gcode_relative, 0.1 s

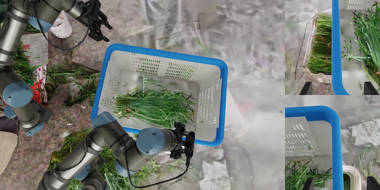R 488 -634 760, 30 -46 -84, -88 -47 -5, 70. L 682 -39 759, 25 -56 -79, -88 -47 6, 70. Camera 398 -472 1537, 17 14 -98, 61 -79 0

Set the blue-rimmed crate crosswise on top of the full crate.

M2
